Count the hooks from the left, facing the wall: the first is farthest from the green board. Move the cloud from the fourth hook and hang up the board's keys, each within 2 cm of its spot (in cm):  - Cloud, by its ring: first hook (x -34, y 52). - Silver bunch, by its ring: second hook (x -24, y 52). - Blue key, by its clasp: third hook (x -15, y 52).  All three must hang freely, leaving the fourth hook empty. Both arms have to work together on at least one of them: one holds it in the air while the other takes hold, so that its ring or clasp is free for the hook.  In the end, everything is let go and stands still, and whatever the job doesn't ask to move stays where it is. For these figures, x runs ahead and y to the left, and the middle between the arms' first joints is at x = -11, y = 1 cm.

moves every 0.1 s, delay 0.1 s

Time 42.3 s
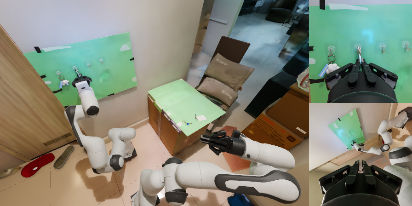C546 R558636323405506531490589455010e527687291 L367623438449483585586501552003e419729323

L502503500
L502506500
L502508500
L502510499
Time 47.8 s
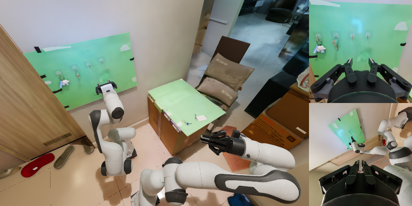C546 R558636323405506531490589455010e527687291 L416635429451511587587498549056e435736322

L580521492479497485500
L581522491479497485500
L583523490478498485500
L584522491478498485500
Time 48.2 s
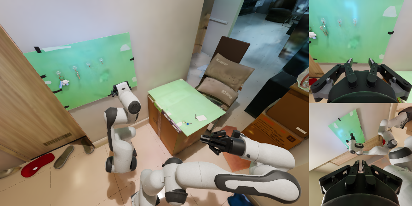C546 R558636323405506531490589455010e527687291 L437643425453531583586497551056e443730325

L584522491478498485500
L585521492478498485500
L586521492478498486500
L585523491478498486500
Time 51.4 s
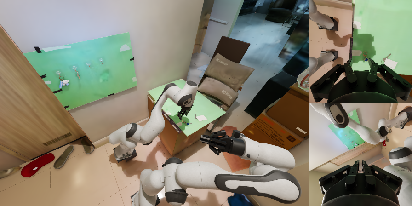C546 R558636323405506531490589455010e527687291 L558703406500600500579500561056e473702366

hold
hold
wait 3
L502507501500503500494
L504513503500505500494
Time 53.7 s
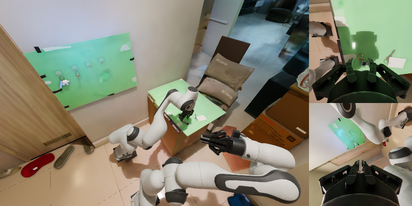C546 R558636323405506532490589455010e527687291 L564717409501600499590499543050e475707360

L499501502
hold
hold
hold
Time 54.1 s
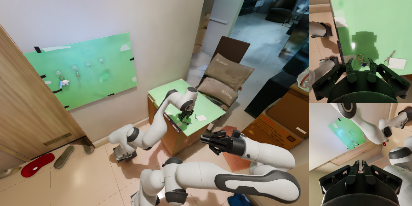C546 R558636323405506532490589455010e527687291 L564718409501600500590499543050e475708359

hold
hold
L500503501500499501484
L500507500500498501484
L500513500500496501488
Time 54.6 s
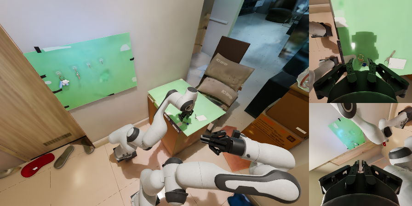C546 R558636323405506532490589455010e527687291 L564718409501600500590499543037e475708359

L501518500500495501500
L501518499500495500500
L501516498499496500500
L501512497499497500500
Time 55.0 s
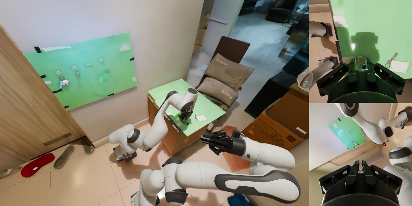C546 R558636323405506532490589455010e527687291 L564721410500600501589500545034e475710358

L501510497499497499500
L501507497
L501506497
L501504496
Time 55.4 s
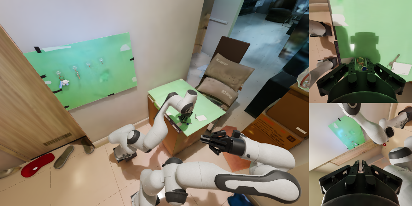C546 R558636323405506532490589455010e527687291 L563724410500600501589500546034e475711356

L501503497
L502503497
L502503497
L502503497
L502503497
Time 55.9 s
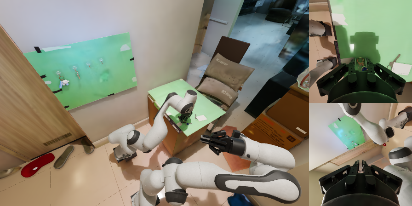C546 R558636323405506532490589455010e527687291 L563724410500600501588499547034e475711355

L502503497
L502503496
L502503496
L502503496
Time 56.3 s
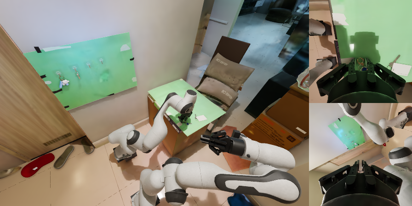C546 R558636323405506532490589455010e527687291 L563724410500600501588499548034e474711355

L502503496
L502503496
L502503496
L502500496
L502497496
L502497496
L502497496
L502498496
L502499496
L502500496
L501501497
L501501499
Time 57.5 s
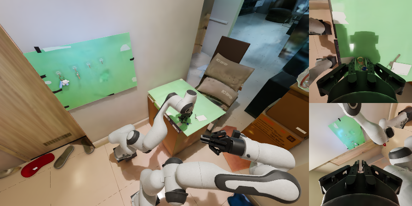C546 R558636323405506532490589455010e527687291 L564724410501600501588499548034e474711355

hold
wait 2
L501501499499501501466
L501501499499501501466
L501500500499501501470
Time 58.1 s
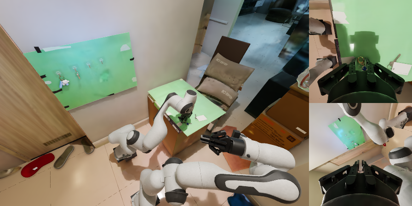C546 R558636323405506532490589455010e527687291 L563724409501600500588499548023e474711355

L501500501500501501478
L501500501500501501478
L501500501500501501478
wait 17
L501497502
L501494502
L500488502
L499482502
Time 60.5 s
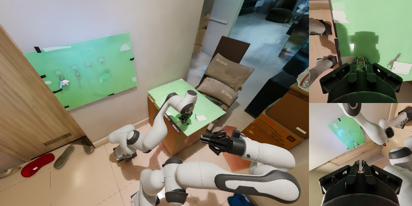C546 R558636323405506532490589455010e527687291 L564724409500600501588499547022e474711356

L494469503
L489456504501499501490
L471445508505499504490
L454438513509498506490
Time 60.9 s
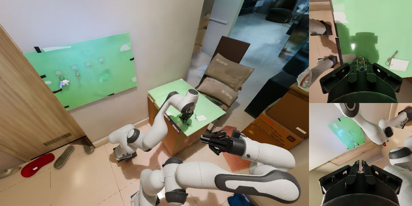C546 R558636323405506532490589455010e527687291 L564718408500600501589500546022e474708358

L436435516513498508490
L426436517515499508490
L420438517516500509490
L418441515516500509490
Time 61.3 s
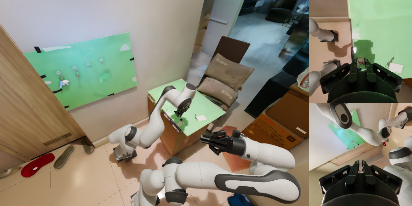C546 R558636323405506532490589455010e527687291 L549703412493599513588500548022e471704360

L417442515516500510490
L417443515516500510490
L417444515515500510490
L416445514515500510490
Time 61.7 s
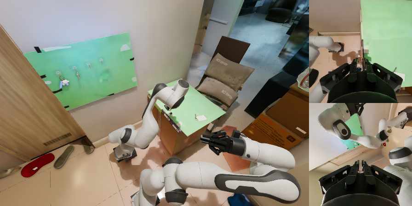C546 R558636323405506532490589455010e527687291 L524685417484594530587499549022e465702356

L416446513515500510490
L415446512515500511490
L415447512516499510490
L415448513517499510490
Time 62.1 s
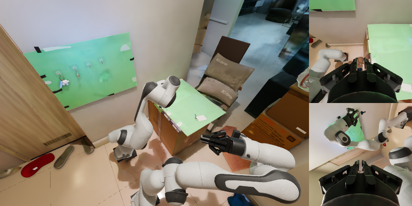C546 R558636323405506532490589455010e527687291 L505671421476588542587500549022e461701354

L414451513517499510490
L412454513517499511490
L410457512516499511490
L408460512516499511490
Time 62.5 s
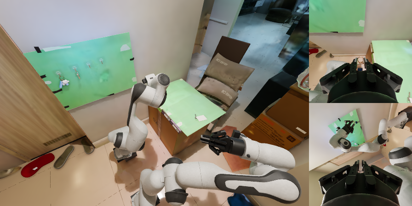C546 R558636323405506532490589455010e527687291 L481654426468575558587499549022e455702349

L406462511516499511490
L405464511516499511490
L405465510516499511490
L405466509516499512490
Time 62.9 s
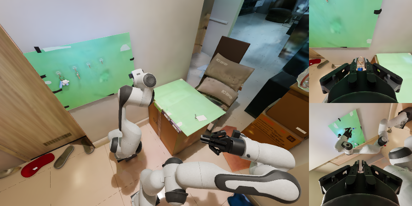C546 R558636323405506532490589455010e527687291 L460642430463563568587498549022e451704344

L405467509515499512490
L405467509515499512490
L406468509515498512490e483515481
L406468509515498512490e482513484
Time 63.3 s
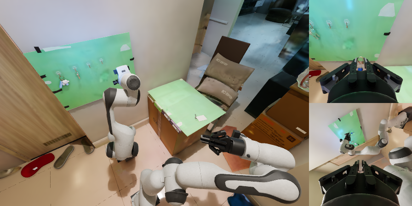C546 R558636323405506532490589455010e527687291 L436629435457547577587498549022e445707339

L406469509515498512490
L407470508514498512490
L411479507511499510490
L415486506507500508490
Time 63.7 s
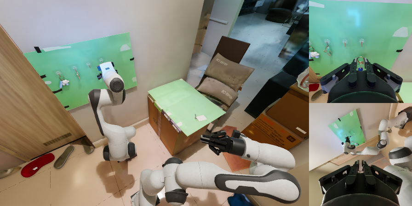C546 R558636323405506532490589455010e527687291 L409615439452527584586497550022e440708337

L431495504504500506490
L445498503502500505490
L463501502501499504490
L475502501500498504490
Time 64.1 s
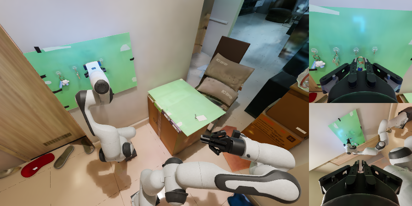C546 R558636323405506532490589455010e527687291 L395613440453522585587497549022e435708336

L482502500499498504490
L483503499499498504490
L484503499499498503490
L484503499499498503490
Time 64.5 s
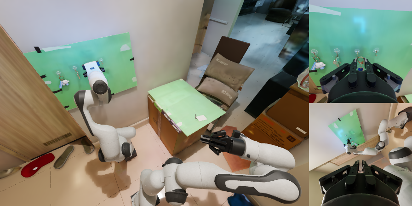C546 R558636323405506532490589455010e527687291 L393613441452521585587497549022e434708336

L486503499499499502490
L489503498
L494502498
L499501499
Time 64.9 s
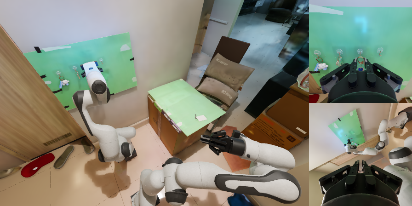C546 R558636323405506532490589455010e527687291 L390613441451521584586499551022e434708335

L502501499
L502501499
L502501499
L501500499
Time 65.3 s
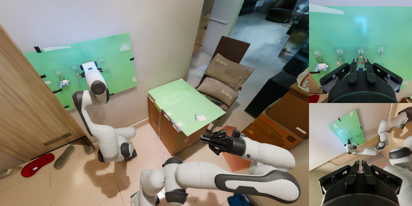C546 R558636323405506532490589455010e527687291 L389614441451521585587499550022e433708335

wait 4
L499500505
L497500509
L494500514
L491500518
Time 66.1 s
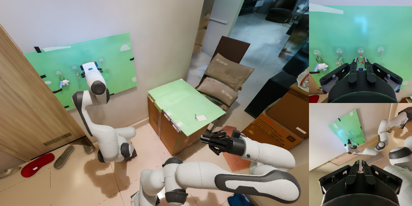C546 R558636323405506532490589455010e527687291 L389614441451521585587500550022e433708335

L489499518
L488499518
L489499514
L491498511
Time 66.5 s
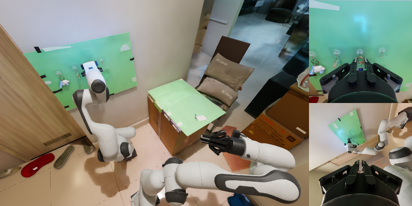C546 R558636323405506532490589455010e527687291 L387615446451521585587500550022e432707336

L493498507
L494497505
L495497504
L495497503
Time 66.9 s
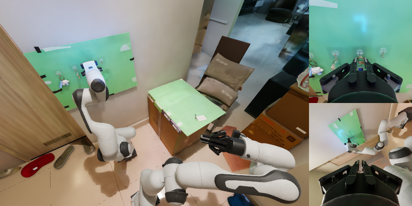C546 R558636323405506532490589455010e527687291 L387615447451521585587500550022e432707336

L495497503
L495497503
L496497503
L497497503
L499497502
L500497500
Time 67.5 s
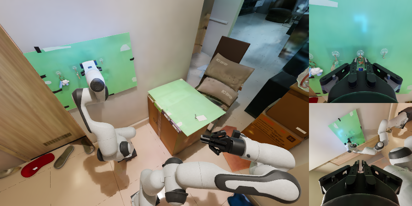C546 R558636323405506532490589455010e527687291 L386615448451521585587500550022e432706337

L500497499
L500497498
L500498499
L500499499
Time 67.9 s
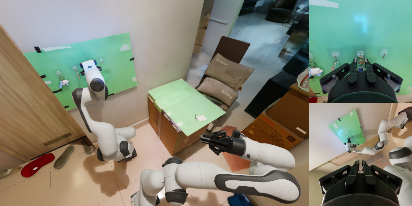C546 R558636323405506532490589455010e527687291 L386615448451520585587499550022e432706337

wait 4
L500503500
L500505500
L500508500
L500512500
L500513500
L500514500
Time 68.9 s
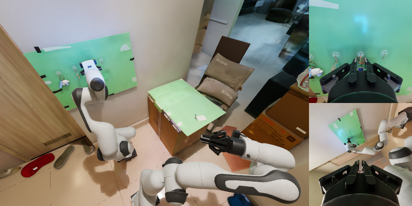C546 R558636323405506532490589455010e527687291 L385615448451521585586499550022e432706337

L500512499
L501511498
L501510497
L501509497
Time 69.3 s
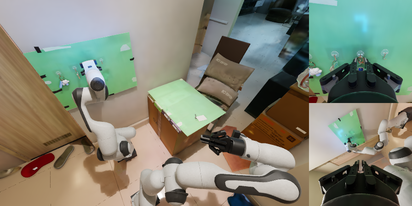C546 R558636323405506532490589455010e527687291 L385615449451521584586499550022e432706337

L501509497
L501508497
L501506497
L501503498
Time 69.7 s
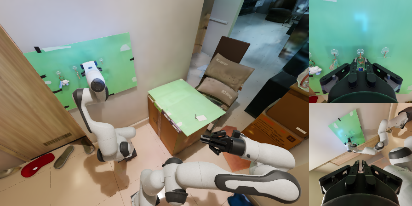C546 R558636323405506532490589455010e527687291 L386618448451522584586499550022e432707336

hold
hold
hold
hold
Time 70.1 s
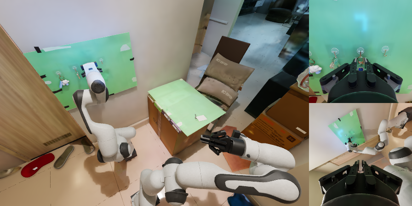C546 R558636323405506532490589455010e527687291 L386618448451521585587499550022e432708335

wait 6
L500499501499499501520
L500499501499499500520
L500499501499499500520
L500499501499499500512
